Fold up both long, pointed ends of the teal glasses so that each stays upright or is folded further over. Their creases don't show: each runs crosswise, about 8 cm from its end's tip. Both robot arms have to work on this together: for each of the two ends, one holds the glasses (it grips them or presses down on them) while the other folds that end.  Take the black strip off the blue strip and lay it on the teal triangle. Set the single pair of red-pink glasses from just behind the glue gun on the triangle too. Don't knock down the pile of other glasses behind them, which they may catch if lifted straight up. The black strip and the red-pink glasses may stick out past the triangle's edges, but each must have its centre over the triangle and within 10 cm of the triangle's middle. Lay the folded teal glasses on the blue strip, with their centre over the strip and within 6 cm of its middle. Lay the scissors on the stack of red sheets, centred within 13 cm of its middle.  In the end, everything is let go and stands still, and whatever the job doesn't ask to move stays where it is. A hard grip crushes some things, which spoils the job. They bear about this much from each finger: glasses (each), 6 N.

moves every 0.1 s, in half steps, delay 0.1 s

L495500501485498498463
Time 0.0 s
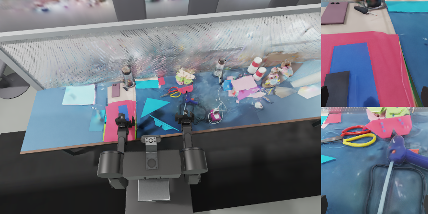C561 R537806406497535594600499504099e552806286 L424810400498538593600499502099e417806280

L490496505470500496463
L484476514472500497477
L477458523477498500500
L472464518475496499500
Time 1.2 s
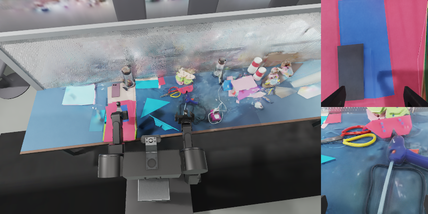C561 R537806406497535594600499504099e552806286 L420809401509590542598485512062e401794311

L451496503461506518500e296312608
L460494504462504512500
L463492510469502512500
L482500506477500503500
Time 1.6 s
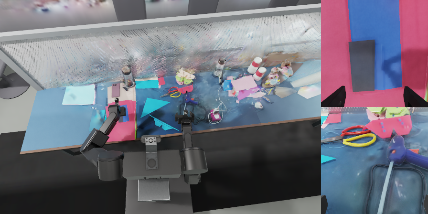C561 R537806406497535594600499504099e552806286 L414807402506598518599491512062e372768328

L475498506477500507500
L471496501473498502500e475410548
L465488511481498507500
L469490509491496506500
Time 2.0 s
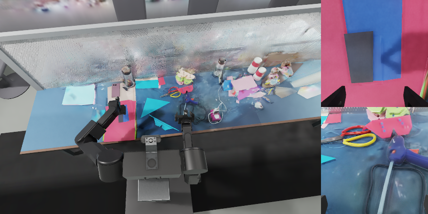C561 R537806406497535594600499504099e552806286 L413807402506600503599493512062e369757336

L483502501
L489504498
L490498501
L490498501
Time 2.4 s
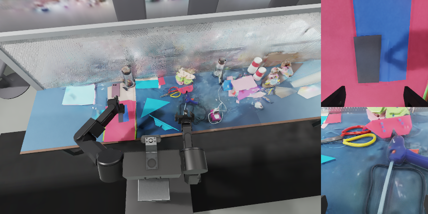C561 R537806406497535594600499504099e552806286 L411807403505600501599495514062e369754338

L491498499
L492496502
L495496501
hold
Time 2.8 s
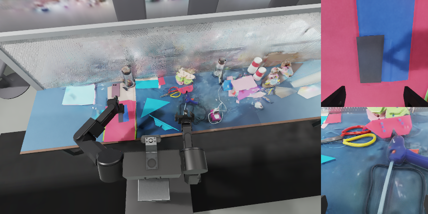C561 R537806406497535594600499504099e552806286 L410807403504600501599496514062e369753338

hold
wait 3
L498524496
L496544495
L496544491
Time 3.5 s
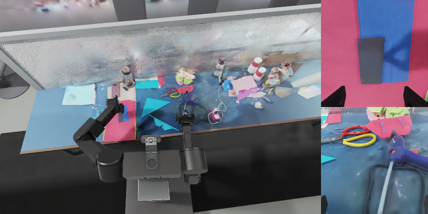C561 R537806406497535594600499504099e552806286 L409808404503600503599496514062e369753338

L502552485e501496503
L508548491e501488510
L493536496
L490514505
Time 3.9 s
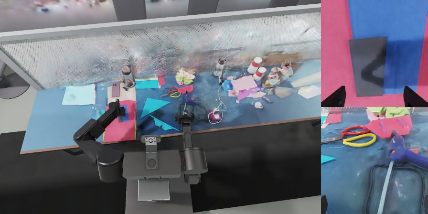C561 R537806406497535594600499504099e552806286 L411817401504600499599496513062e369753338

L494512506
L500516504e499488509
L502516501e500484512
L495512501
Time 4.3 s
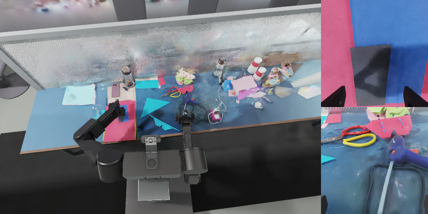C561 R537806406497535594600499504099e552806286 L411820401505600500599495514062e369753339

L492508505
L496512502
L498516499
L501514498e501494505
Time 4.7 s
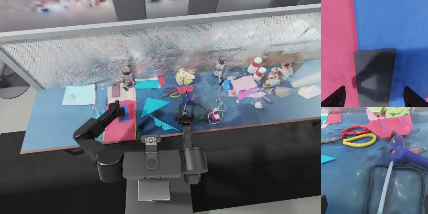C561 R537806406497535594600499504099e552806286 L409821402504600501599496515062e369751340

L504510498e500492507
hold
L498496508
L497498505
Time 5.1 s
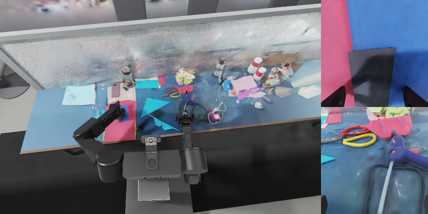C561 R537806406497535594600499504099e552806286 L410823401505600499599495514062e370751341

L498500503
hold
hold
hold
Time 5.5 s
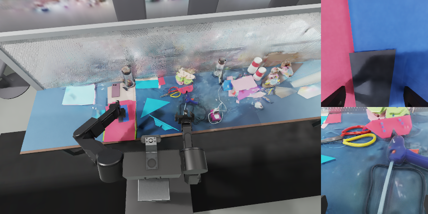C561 R537806406497535594600499504099e552806286 L410823401504600500599496514062e370751341

L498502503500500500484
L498506503500500500484
L498510503500500500491
L503512502
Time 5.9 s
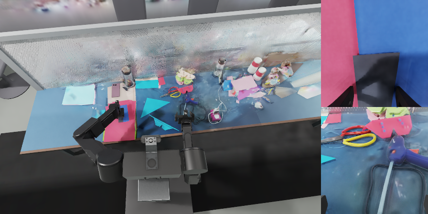C561 R537806406497535594600499504099e552806286 L409823402504600500599496515045e370751341

L505510499501500498491
L508510498498500499491
L510508495498500499495e503498507
L509506496
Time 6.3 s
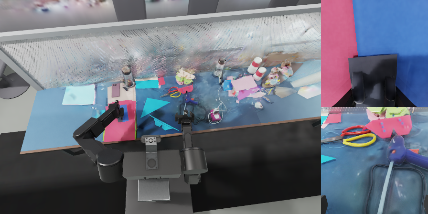C561 R537806406497535594600499504099e552806286 L408824403503600501599496515038e370751341

L510508495
L509508494
L509506494
L505502496
L503496502
L503490507503502499500
L502472508
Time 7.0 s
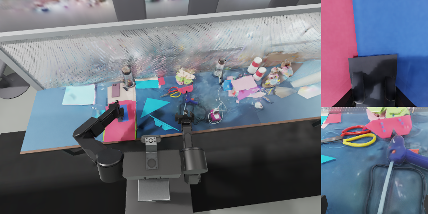C561 R537806406497535594600499504099e552806286 L408824403503600502599497515038e370750341

L505452508500502500500
L504436512e490456513
L499432513503500499500e487450511
L493456507
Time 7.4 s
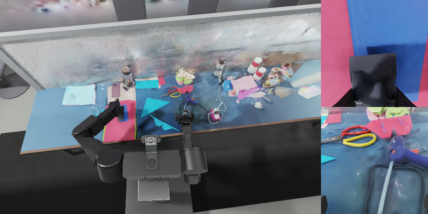C561 R537806406497535594600499504099e552806286 L410817404504600500599496514038e369746343

L495482504
L499496497
L501494498
L501494498
L501494498
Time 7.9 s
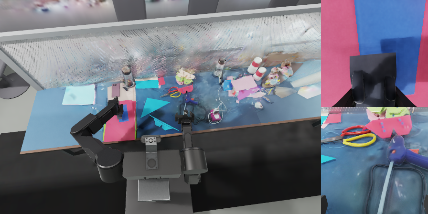C561 R537806406497535594600499504099e552806286 L409814405503600501599497514038e368743344

L498496499
L497496501
L497496501
hold
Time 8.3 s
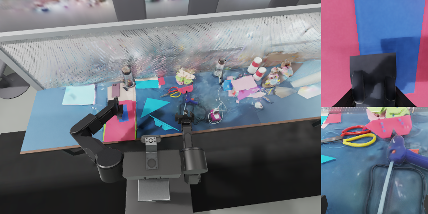C561 R537806406497535594600499504099e552806286 L409813404503600501599496514038e368743344

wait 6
L524500510500516500500
L547502519500534500500
L562504526502540501500
L573508530502540501500
L572510528501540503500e549488551
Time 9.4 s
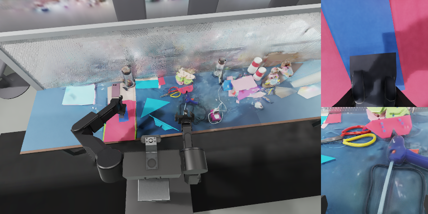C561 R537806406497535594600499504099e552806286 L416813407504600501600496492038e371741347

L567510529501538503500e550482552
L564506530501538503500
L566508531501538503500
L568510527501540503500
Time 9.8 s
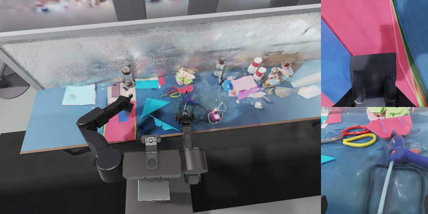C561 R537806406497535594600499504099e552806286 L430813412503600500592497460038e380738356

L567508529501538503500
L564506530501538503500
L565506532502538504500e567484543
L565508532502538504500e572482544
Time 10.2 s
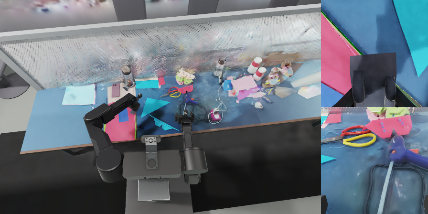C561 R537806406497535594600499504099e552806286 L440814415503600499579497438038e389737362

L565506532502538504500
L564510530501536503500
L559514529501536503500
L538512523502520504500
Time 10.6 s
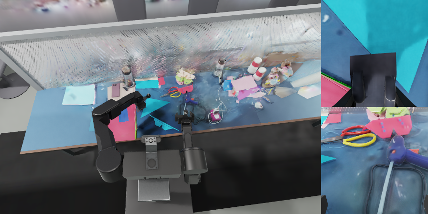C561 R537806406497535594600499504099e552806286 L452815420502600499558498418038e400735369

L528516519
L526524516
L533530511
L536532503
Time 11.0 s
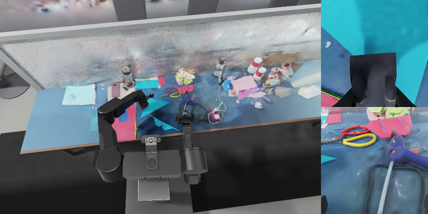C561 R537806406497535594600499504099e552806286 L456817424500600501554500416038e408735371

L524528498
L516532493
L513536489
L519540488
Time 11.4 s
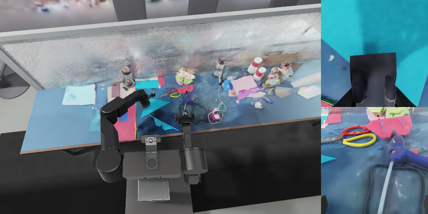C561 R537806406497535594600499504099e552806286 L459818426500600502554501416038e412736373

L522540487
L521536489
L517532487
L514528488
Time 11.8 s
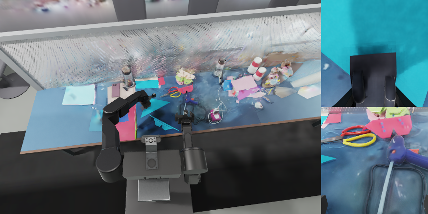C561 R537806406497535594600499504099e552806286 L460821426500600502554501416038e414737373

L513524487
L516524486
L516522486
L516522486
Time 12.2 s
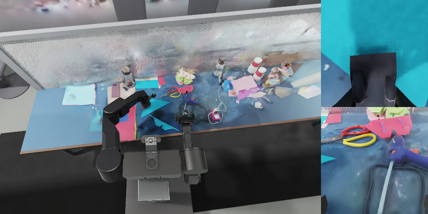C561 R537806406497535594600499504099e552806286 L460822427500600502554501416038e415738373

L513518487
L506508494
hold
hold
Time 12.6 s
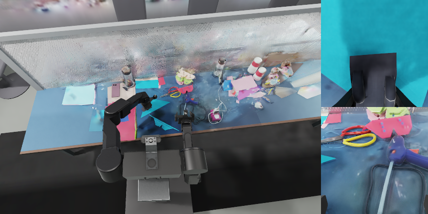C561 R537806406497535594600499504099e553806286 L462824425500600500553500415038e416739373

hold
R502490504507486504460 L502500501500500500512
R506480506514472508460 L502500501500500500512
R531482507516472505460 L501470498500500500508
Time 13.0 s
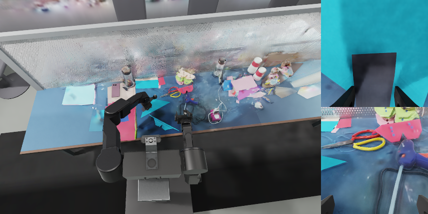C561 R534804406487531594599504513075e555805286 L462824425500600500553500415045e416739373

R538488507513474506460 L502440497
R524502503503484502460 L508444498
R524498507505484503468 L507444500505514496531
R515484509514474508489 L514450485502522497531
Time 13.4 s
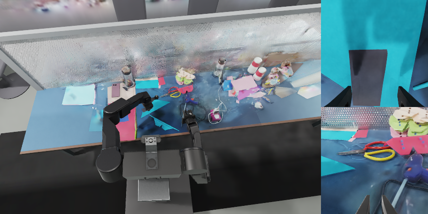C561 R536801407468521592595507531006e568801287 L464820422499600499550499414055e415737373

R530482516516472505500 L531460465502532497519
R533482518515472507500 L539468458504538498500
R529484518514472508500 L540472454503540499500
R527488517512472507500 L538476453503540499500
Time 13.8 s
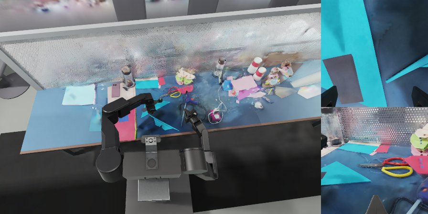C561 R538795407446506584584509554000e580795292 L472816414501600498530498405079e414735373

R525490517512472507500 L543476453503540499500
R521490515511470509500 L545474453503540499500
R523490516511470509500 L552474452503540499500
R524490519512472507500 L559474449504542498500
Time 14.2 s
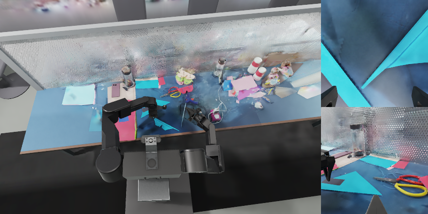C561 R540790408425489566565507575000e589788304 L480814402500600498501498400079e416733374

R524490519512472507500 L557474448504542498500e533472511
R522490518511470509500 L553476448503542499500e536470510
R524490519510474506500 L549474455504540500500
R522490521509482505500 L543478461503534499500
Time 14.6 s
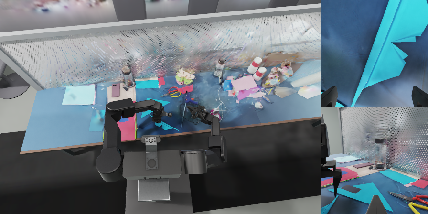C561 R543786409414477545546501589000e592781316 L490812392500600499474499404079e422731375

R517492515507484504500 L533482469501526498500
R511498509501490503500e519462535 L517484487503514499500
R508500510e520470517 L514482492503512499500
R509506501 L513484489504514500500
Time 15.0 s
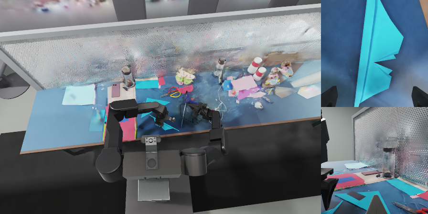C561 R544784410411473537539500592000e594776324 L495811387501600498463499407079e426731376

R505504503 L519482488504516500500
R503500502 L517484487503514499500
R503498502 L513484494503510499500
R503498502e514482504 L509484494503510499500
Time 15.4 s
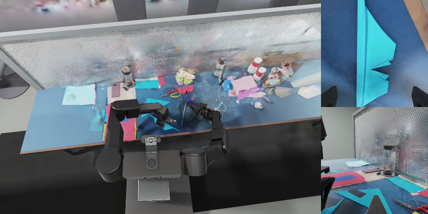C561 R544785410411474537538500592000e595775325 L497811384500600499456499410079e428731376

R503498502e516480505 L511484493503512499500
L514484492503512499500
L508486498503508499500
L503486502
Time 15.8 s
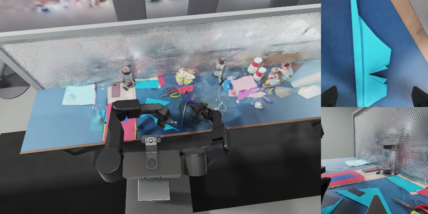C561 R545785411411475537539500592000e597772325 L499811382500600498451499413079e430730376

L499486506
L499486506
L499486506
L500490504
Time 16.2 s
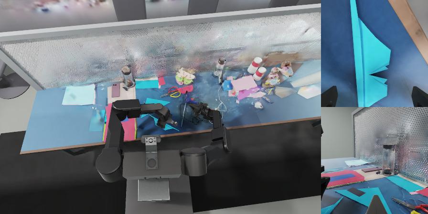C561 R545785411411475537539500592000e597772325 L499810382501600499450500414079e430730376

L499496502
hold
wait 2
L496522507
L494544510
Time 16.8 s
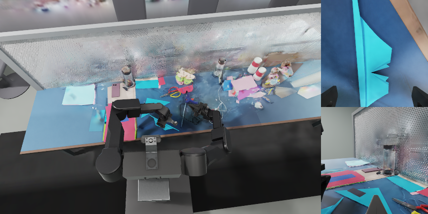C561 R545785411411474537539500592000e597772325 L500809383501600500449501414079e430729376

L493542507
L498546496496496502500
L504546490
L504548490
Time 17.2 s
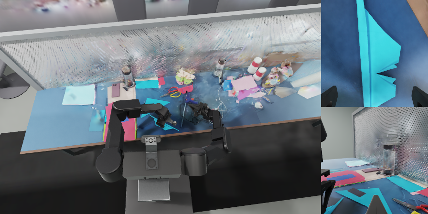C561 R545785411411474537539500592000e597772325 L498814385501600502449502414079e431731376

L502540489
L501532491
L502530492
L504528490e504532493
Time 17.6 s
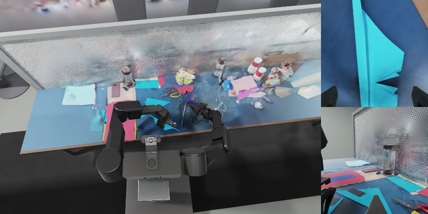C561 R545785411411474537539500592000e597772325 L498819385501600502449502414079e432734376

L503528488e504534493
L507528488
L508520495
L509518496
